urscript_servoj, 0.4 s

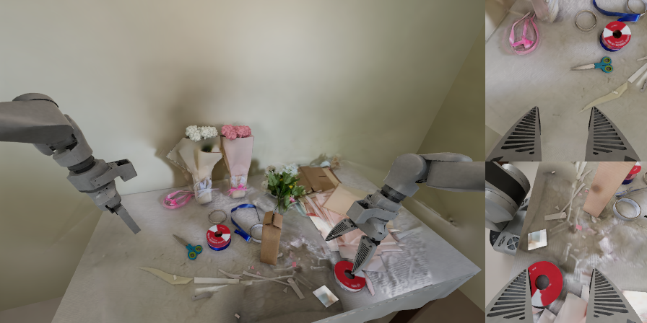R joints 35 -73 -112 -88 21 12 67, 433 -294 74, -12 39 -91, 95 30 0, 109. L joints -67 74 128 -101 -52 59 -42, 501 400 164, 12 -12 -99, -69 -72 0, 94. Base. Camera 47 26 667, 85 0 -52, -1 -100 -1
servoj([0.6118, -1.2755, -1.9471, -1.5308, 0.3613, 0.2176, 1.1607]) # right
rq_move(23) # right
servoj([-1.1695, 1.2941, 2.2366, -1.7565, -0.9157, 1.0378, -0.7317]) # left
rq_move(55) # left
set_base([0.000, 0.000, 0.0000])

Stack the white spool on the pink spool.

servoj([0.5693, -1.3530, -1.9705, -1.5139, 0.3179, 0.3432, 1.1338]) # right
rq_move(22) # right
rq_move(52) # left
set_base([0.000, 0.000, -0.0012])
